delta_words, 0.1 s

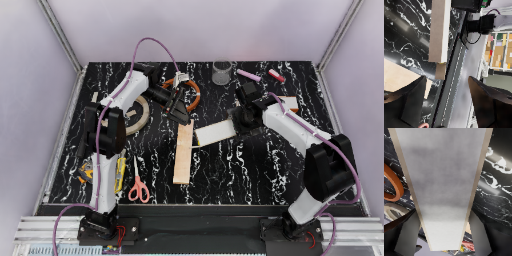R 135 834 512, -7 93 37, 33 37 -87, 64. L -34 781 510, 87 42 -28, 27 -86 -43, 62. Camera 949, -1 85 52, 100 2 0

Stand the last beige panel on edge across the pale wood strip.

R left 19 up 24 away 5 tipaway 6 ccw 2 tipleft 4 close 41 L up 5 away 1 tipaway 1 open 1
